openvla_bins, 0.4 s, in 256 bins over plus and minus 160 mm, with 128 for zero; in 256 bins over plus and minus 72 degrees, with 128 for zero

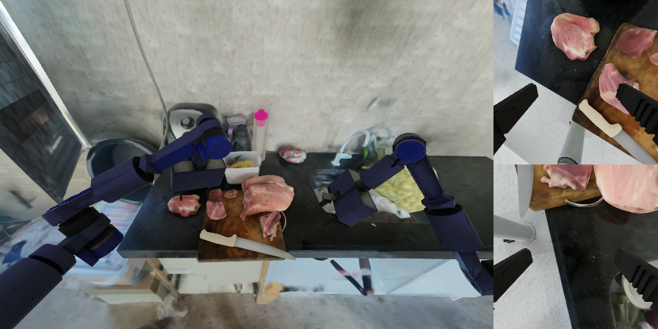R 258 162 554, -39 68 62, 21 -59 78, 82. L -178 103 573, -31 69 66, 87 -8 49, 81. Base. Camera 600, 2 -79 -61

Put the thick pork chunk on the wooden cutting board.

128 128 128 128 128 128 254 123 130 127 127 128 128 255 128 128 128
